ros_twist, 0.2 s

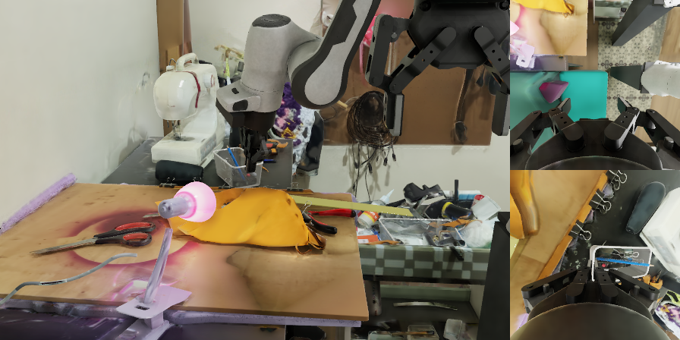R 561 -410 64, 15 -28 -95, 47 -82 32, 4. L 329 216 301, -1 -1 -100, -100 -2 1, 85. Camera 467 678 409, 7 -95 -31, -100 -8 0

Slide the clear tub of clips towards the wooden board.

right_twist: {linear: {x: 0.000, y: 0.000, z: 0.000}, angular: {x: 0.00, y: 0.00, z: 0.00}}
right_gripper: {position: 0.000}
left_twist: {linear: {x: 0.000, y: 0.000, z: 0.000}, angular: {x: 0.00, y: 0.00, z: 0.00}}
left_gripper: {position: 0.085}
